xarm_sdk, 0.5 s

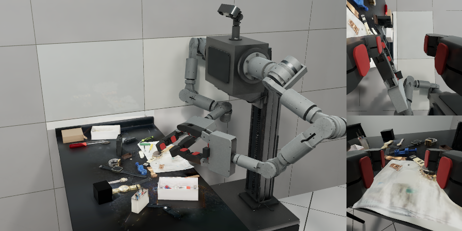R 395 63 63, 90 30 -31, 27 -95 -15, 106. L 360 191 167, 46 -89 0, -4 -2 100, 106. Camera 943 1678 870, -32 -88 -34, -94 34 0
right.set_servo_cartesian([395.3, 62.9, 63.1, -154.6, -69.8, -8.5])
right.set_gripper_position(849)
left.set_servo_cartesian([360.4, 191.3, 167.4, 89.9, -2.8, 27.6])
left.set_gripper_position(850)

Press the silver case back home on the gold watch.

right.set_servo_cartesian([395.2, 63.0, 55.9, -154.4, -69.8, -8.7])
right.set_gripper_position(850)
left.set_servo_cartesian([360.3, 191.3, 167.3, 90.0, -2.8, 27.6])
